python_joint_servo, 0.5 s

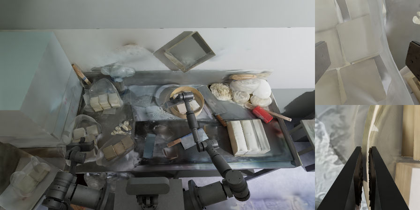R joints 154 -101 -68 -44 2 80 -9, 712 -177 70, 34 12 -93, 34 -94 0, 4. L joints 94 111 -87 -136 6 95 -13, 365 454 148, 54 2 -84, 2 -100 -1, 78. Camera -99 -24 1400, 52 -2 -85, -2 -100 1
right.servo_j([2.691, -1.764, -1.181, -0.762, 0.037, 1.398, -0.154])
right.gripper.move(0.004)
left.servo_j([1.639, 1.940, -1.518, -2.366, 0.110, 1.654, -0.220])
left.gripper.move(0.078)

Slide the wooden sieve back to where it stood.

right.servo_j([2.716, -1.772, -1.183, -0.729, 0.022, 1.383, -0.119])
right.gripper.move(0.000)
